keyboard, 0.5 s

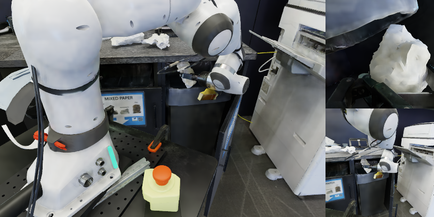R 122 472 1025, -67 18 72, -73 -34 -60, 72. Camera 339, 0 56 83, 100 0 0

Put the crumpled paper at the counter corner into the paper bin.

> a2 w26 e4 j4 x40
